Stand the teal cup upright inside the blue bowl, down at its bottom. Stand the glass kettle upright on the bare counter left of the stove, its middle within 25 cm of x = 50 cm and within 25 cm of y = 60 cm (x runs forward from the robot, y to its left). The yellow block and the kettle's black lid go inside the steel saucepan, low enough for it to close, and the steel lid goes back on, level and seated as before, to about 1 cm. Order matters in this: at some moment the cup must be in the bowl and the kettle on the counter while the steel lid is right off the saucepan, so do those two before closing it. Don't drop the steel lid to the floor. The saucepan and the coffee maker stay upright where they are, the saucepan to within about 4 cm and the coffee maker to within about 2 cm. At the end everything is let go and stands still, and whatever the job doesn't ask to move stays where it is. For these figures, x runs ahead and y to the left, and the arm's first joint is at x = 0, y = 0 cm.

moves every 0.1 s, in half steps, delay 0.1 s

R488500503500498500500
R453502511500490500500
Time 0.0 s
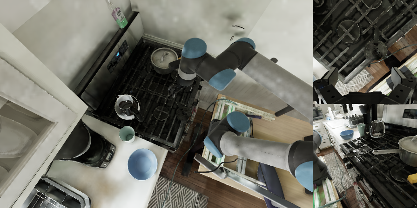C565 R532666345500600498591501541085

R401506520500480500500
R339518522502468500500
R279538516502458500500
R233564497502450500500
R282560490502460500500
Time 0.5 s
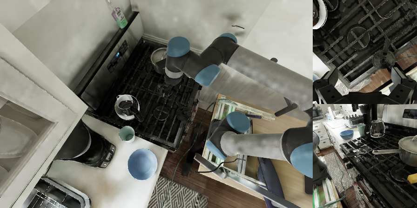C565 R511668348500600499584501554085

R270582467502458500500
R276596445502460500500
R288604432502462498500
R326592434502468498500
R380568450502478498500
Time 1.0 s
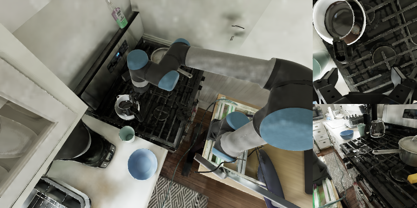C565 R477680342500600500571500570085

R429544467500486500500
R464526482500494500500
R483514490
R492510495
R496506496
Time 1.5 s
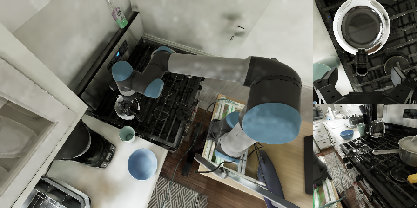C565 R469685338500600500567500574085

R498504498
hold
hold
hold
hold
R502512498500500500465
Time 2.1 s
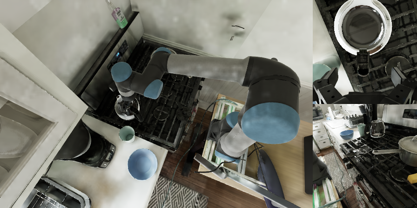C565 R468686338500600500567500574085

R502524496500500500465
R503534494500500500465
R503534494
R503540492500498498476
R503544492500498498491
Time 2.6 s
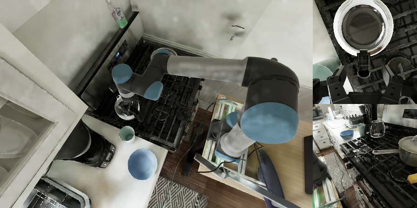C565 R468689337499600500567500574050

R505548492
R505544494
R504546496
R504546496
R504550498
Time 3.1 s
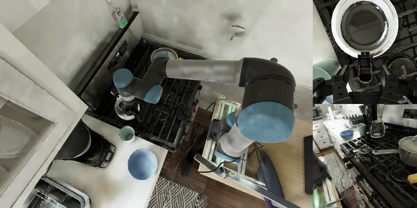C565 R468695336500600500566500575050

R504546498
R504542498
R504538498
R504530498
R504526498
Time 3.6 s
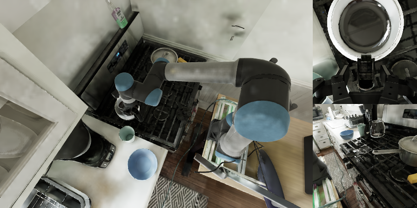C565 R468701336500600500566500575050

R504518498
R504514500
R504510500500500500460
R504508500500500500460
R506506501500500500460
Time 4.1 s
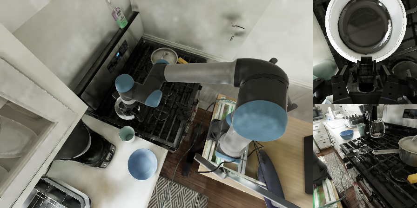C565 R468703336500600500566500575050

R506504501
R504504500500500500461
R504502500500500500473
R504502500500500498473
R504502500500500498473
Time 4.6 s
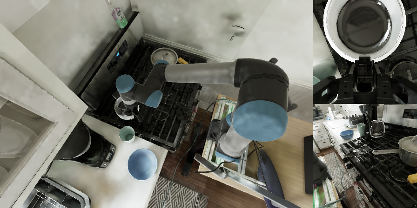C565 R468703336499600500566500575027

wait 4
R502496500
R502490500
R502478500
R502468500
R500456500
R498448502
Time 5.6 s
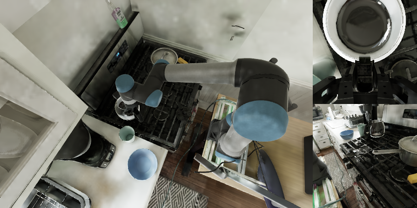C565 R469702336501600500566500575027

R496442502
R496440502
R496438502
R496438502
R496438502
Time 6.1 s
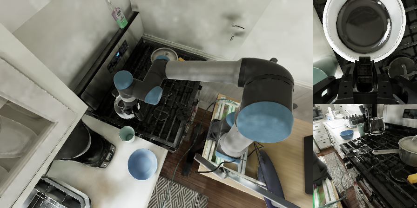C565 R469695336501600500566499575027

R496436502
R496436502
R496436502
R496436502
R498436502
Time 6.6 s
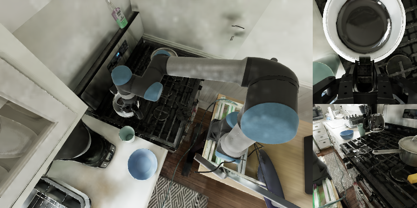C565 R469688336501600500566499575027

R498436502
R498438502
R498450502
R498462502
R496472502
